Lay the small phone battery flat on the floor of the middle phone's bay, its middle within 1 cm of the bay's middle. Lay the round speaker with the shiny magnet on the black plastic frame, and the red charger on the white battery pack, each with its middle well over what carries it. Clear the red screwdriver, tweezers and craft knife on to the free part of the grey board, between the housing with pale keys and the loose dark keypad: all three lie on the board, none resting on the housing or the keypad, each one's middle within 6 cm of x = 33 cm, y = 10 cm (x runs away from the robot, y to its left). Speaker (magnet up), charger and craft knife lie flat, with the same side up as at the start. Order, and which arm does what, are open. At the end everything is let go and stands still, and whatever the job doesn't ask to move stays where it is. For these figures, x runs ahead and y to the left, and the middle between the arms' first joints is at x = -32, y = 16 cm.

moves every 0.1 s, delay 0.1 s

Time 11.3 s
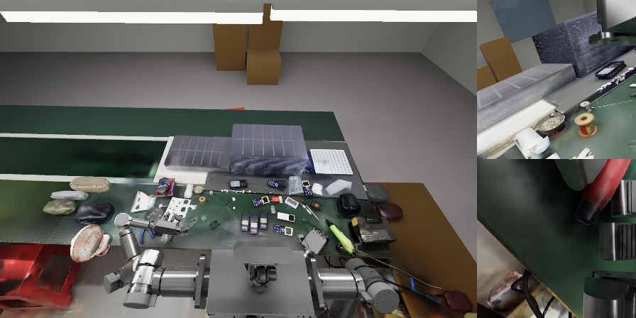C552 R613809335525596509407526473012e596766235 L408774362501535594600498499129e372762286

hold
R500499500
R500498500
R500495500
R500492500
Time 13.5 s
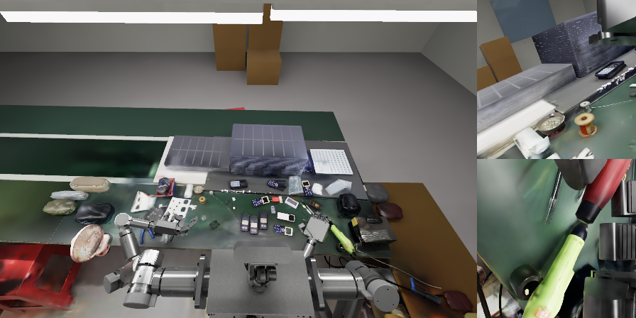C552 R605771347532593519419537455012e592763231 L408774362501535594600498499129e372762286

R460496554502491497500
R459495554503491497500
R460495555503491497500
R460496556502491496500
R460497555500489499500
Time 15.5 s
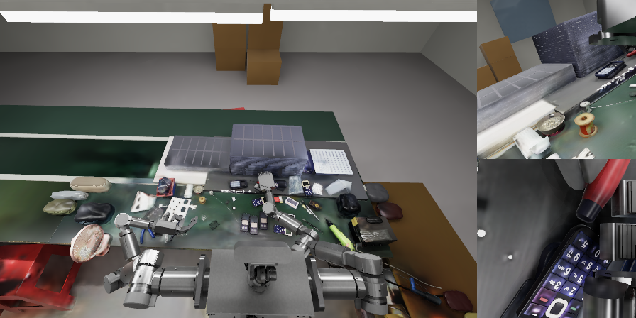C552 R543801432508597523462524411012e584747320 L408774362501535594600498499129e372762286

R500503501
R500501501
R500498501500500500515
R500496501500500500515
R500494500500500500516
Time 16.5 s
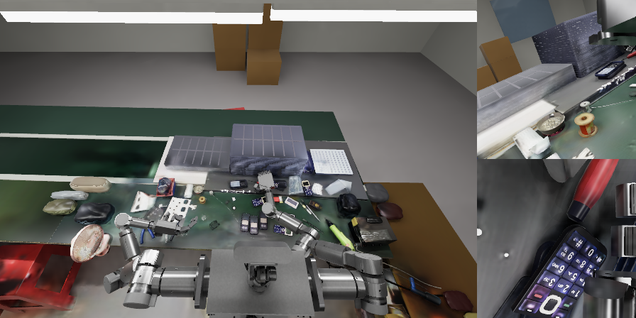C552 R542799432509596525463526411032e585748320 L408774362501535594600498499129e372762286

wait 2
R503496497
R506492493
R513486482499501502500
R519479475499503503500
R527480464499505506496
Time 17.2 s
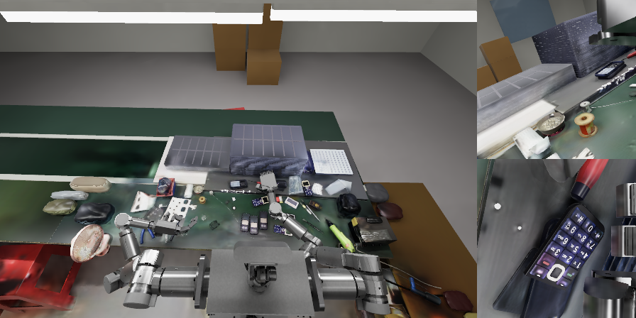C552 R547793428510596525461527412032e590759311 L408774362501535594600498499129e372762286

R533482455500506507500
R537490451500508507500
R538496450500509507500e522521453
R539497450500508506500e523517453
R540496451500508506500
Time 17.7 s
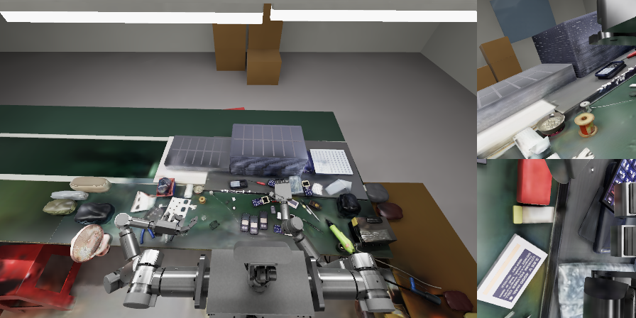C552 R566785404503597525447522418029e599773285 L408774362501535594600498499129e372762286

R539497450500509506500
R540497450500509506500
R540497450499509506500
R539497451499509505500
R539497451500509505500e519492451
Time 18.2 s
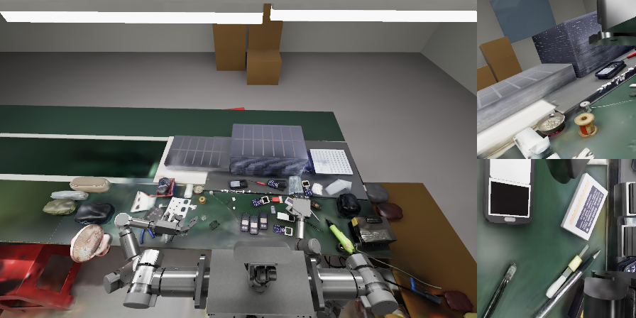C552 R587783377496597525432515428029e607775258 L408774362501535594600498499129e372762286

R539497453500508505500e520488451
R535506466499506502500
R531516476498504499500
R520516488498502498500
R512513496
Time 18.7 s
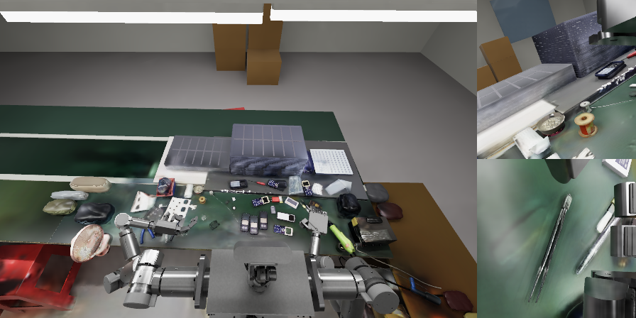C552 R605786359494597524423511437029e615770238 L408774362501535594600498499129e372762286

R505506499
hold
hold
hold
R505503499499500498500
R510505498499501497500
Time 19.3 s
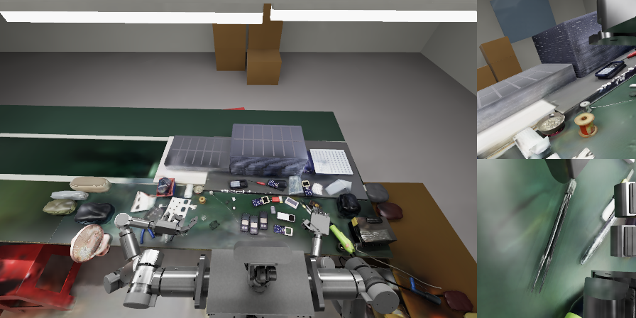C552 R607788358495597524423512437029e618770237 L408774362501535594600498499129e372762286

R520512497497502494500
R530519496495503492500
R528527497496502494500
R525535497497501495500
R515529498498501496500
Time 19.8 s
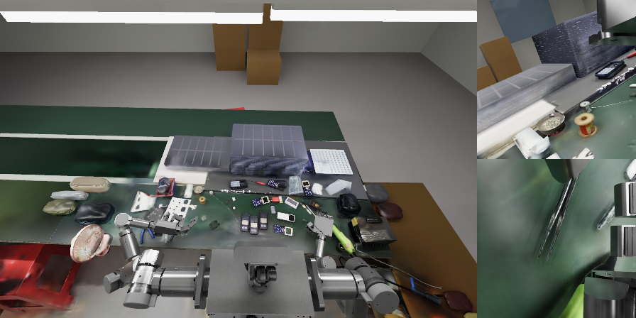C552 R619799356505598518423515439029e623769236 L408774362501535594600498499129e372762286

R508521499
R503512500e508501505
R501507499e507501504
R500505500
R500505500
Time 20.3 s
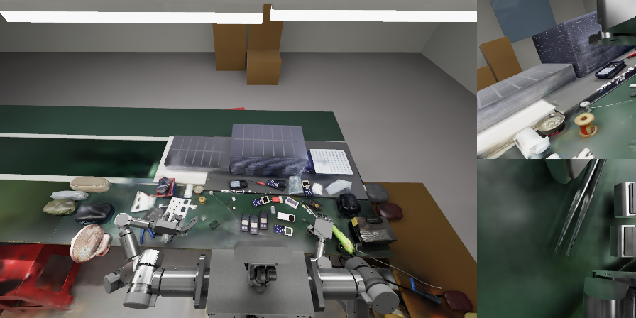C552 R622807356508598516422516439029e627769238 L408774362501535594600498499129e372762286

R500505500501500499491
R501506500501500499492
R501506500501500498490
R501505500502500498493
R501505499501500498492
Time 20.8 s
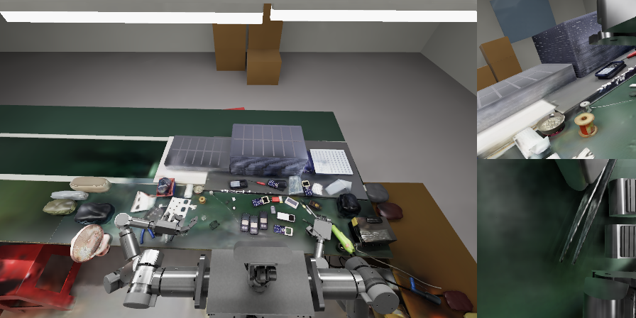C552 R622810356509598519423519439013e627769239 L408774362501535594600498499129e372762286

R500503499501500498495
R500503499501500498505
R500501499500500499506
R501499499
R500497499
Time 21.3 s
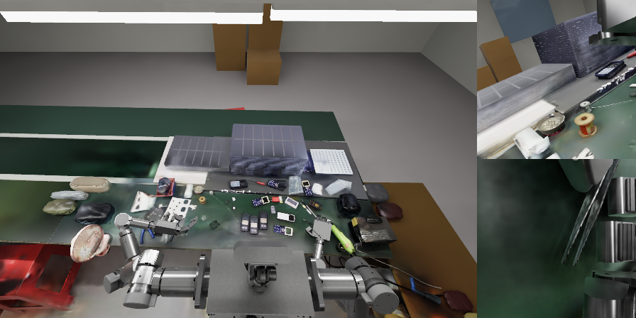C552 R622810356511597521423522440005e626769239 L408774362501535594600498499129e372762286

R500495499
R500491500
R499487500500500500505
R499485500
R499491500
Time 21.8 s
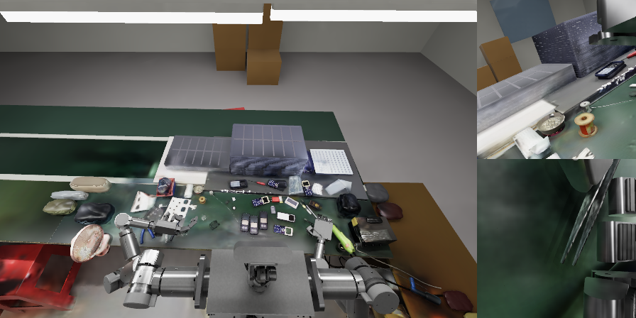C552 R623805356513597520423523440005e626768238 L408774362501535594600498499129e372762286

hold
hold
hold
hold
R495494501500500501527
R490489502501500503527
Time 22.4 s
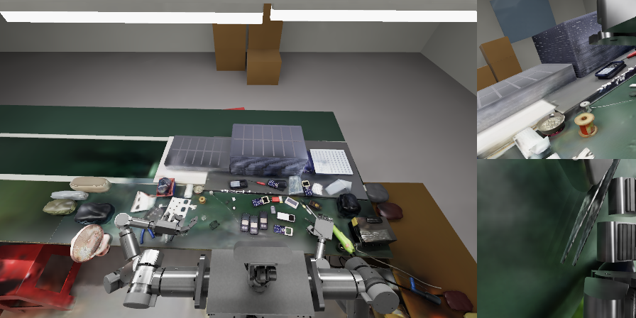C552 R622803356512597520423522440011e625768237 L408774362501535594600498499129e372762286

R478476504502499507511
R468464506503498509500
R466462507503499509500
R468465506503499509500
R480481504502499507500e490503506
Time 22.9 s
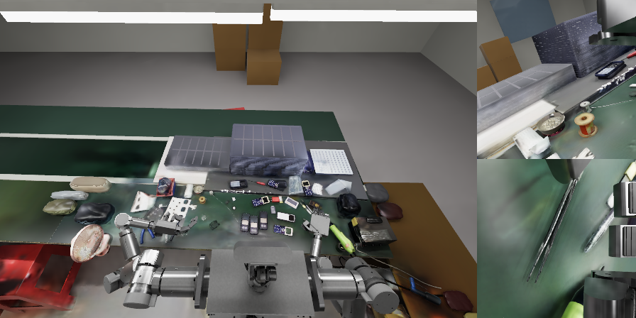C552 R608789358500597524422515439027e618770238 L408774362501535594600498499129e372762286

R494494502500500503500
R503505500
R509512498499500499500
R507508498
R501502500
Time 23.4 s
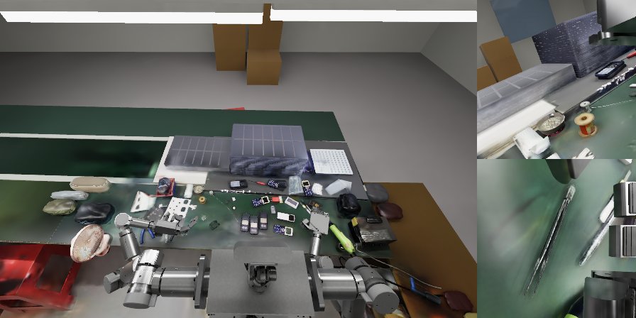C552 R607787359496597525422512439027e617771239 L408774362501535594600498499129e372762286

hold
hold
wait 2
R506504500499502498500
R511508501498503496500
R516515501496505494500
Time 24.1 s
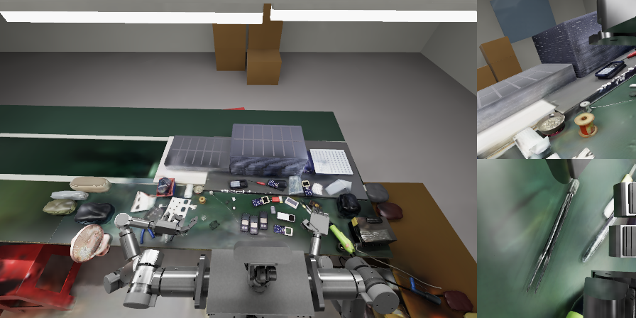C552 R608789359498597523421513439028e617771239 L408774362501535594600498499129e372762286

R519522501494508492500
R516525502496506494500
R512525502498502498500
R508524500
R505522500499501499500
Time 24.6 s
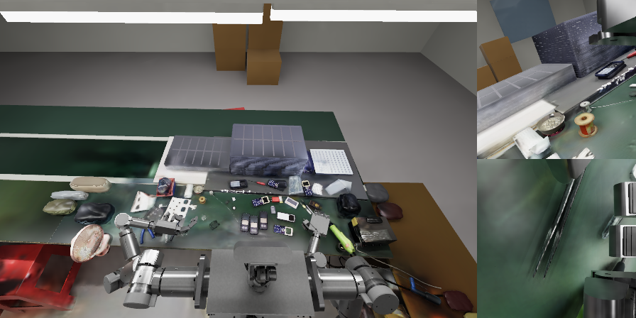C552 R616801359508598516418516445028e616772242 L408774362501535594600498499129e372762286

R503515500
R501507500e506501504
R500506500e506501503
R501506501
R501506500501500499492
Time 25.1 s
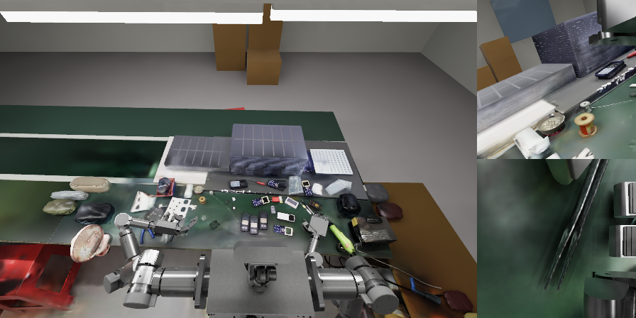C552 R617808359509598516417516446027e618772244 L408774362501535594600498499129e372762286

R500506500502500498493
R501506500501500497488
R501506499501500497492
R500505499501500498495
R501504500501500498500
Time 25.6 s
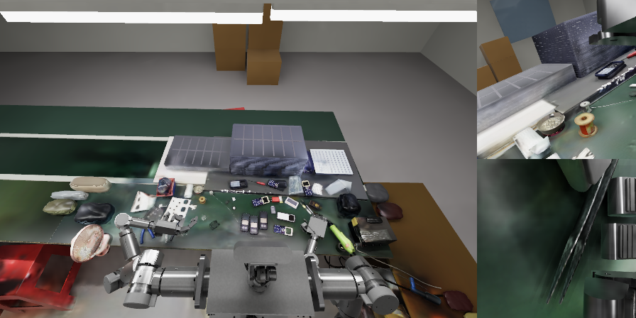C552 R617810360511597519418520446009e618772245 L408774362501535594600498499129e372762286

R501504500
R500500500500500500507
R500500500500500500505
hold
R500500499500500500505
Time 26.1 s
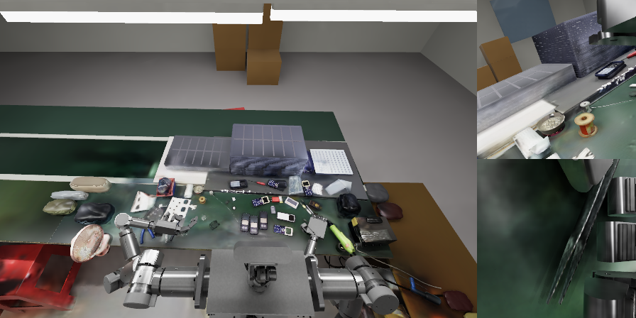C552 R616810359512597520418521447005e618772244 L408774362501535594600498499129e372762286

R500500500500500500506
R501504501499500499505
R502507501499500499505
R502504500500500499506
R500500500500500500507
R500500500500500500507
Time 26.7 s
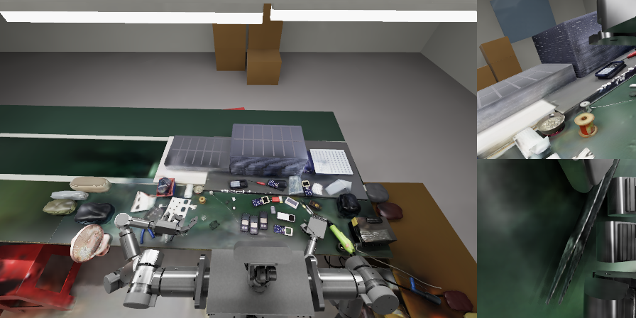C552 R616809359513597520418522447004e618772244 L408774362501535594600498499129e372762286

R500499500500500500505
hold
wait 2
R501504501
R503508502499499499500
R503506501
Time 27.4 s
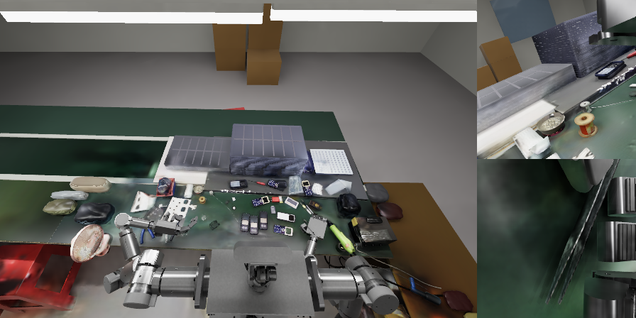C552 R616810359513597520418521447005e617772244 L408774362501535594600498499129e372762286

R500500500500500500500
R500500500
hold
hold
hold
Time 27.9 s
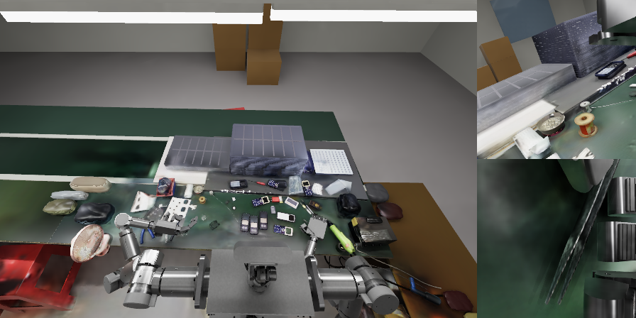C552 R616809358513597520418522447005e617772244 L408774362501535594600498499129e372762286

R502503502
R505506504499499499500
R503503503
hold
R500499499
R500498499
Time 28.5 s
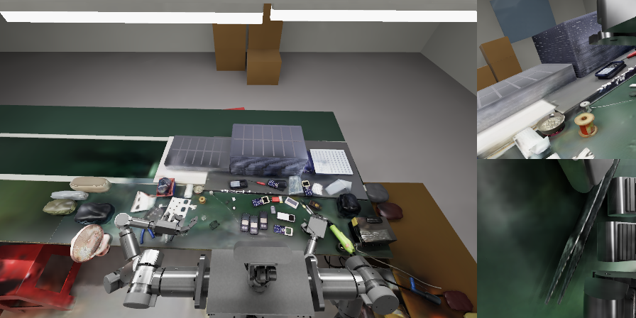C552 R617810360513597520418522447005e618772245 L408774362501535594600498499129e372762286

R500494500
R500490500
R500487500
R500485500
R499491500
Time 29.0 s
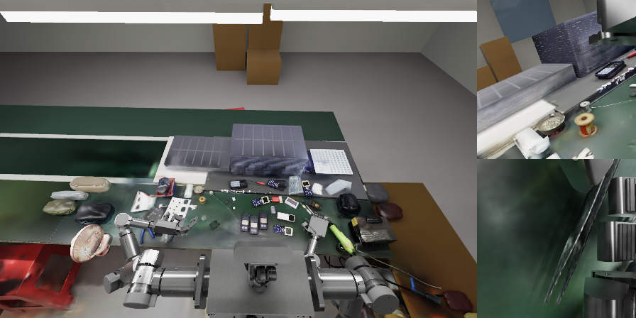C552 R618805360514597519418522447005e618772244 L408774362501535594600498499129e372762286

R499498500
hold
hold
hold
R496494500500500502527
R493489500501499503527
